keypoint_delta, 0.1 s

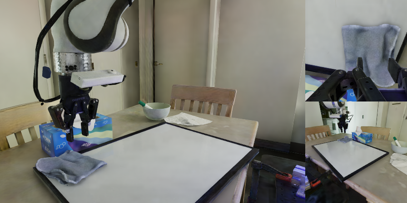R -203 205 513, -2 100 1, -53 0 -85, 45. Camera 325, 0 21 98, 100 0 0

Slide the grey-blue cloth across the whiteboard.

R471527509507499504501501497
